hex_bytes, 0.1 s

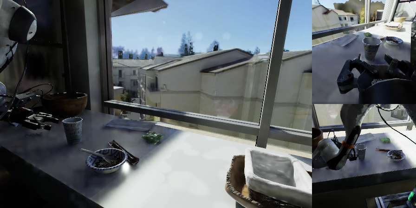R -476 283 761, 93 34 15, 16 0 -99, 87. Camera 374, 0 22 98, 100 -2 0

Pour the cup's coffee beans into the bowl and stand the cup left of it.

7FA7F8813800800800008
